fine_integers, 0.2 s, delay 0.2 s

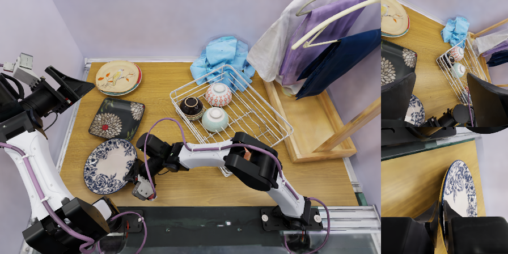R 132 261 52, -45 76 -47, 27 62 74, 7. L 315 351 327, 88 -39 -26, -11 -72 69, 86. Camera -111 42 853, 49 -1 -87, -1 -100 0
13159,26059,5151,-518,-23078,-11735,695,31456,35130,32688,20273,3903,12957,8554

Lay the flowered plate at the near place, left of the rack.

12763,27240,5457,225,-22947,-12572,0,31465,35137,32702,20272,3894,12969,8620
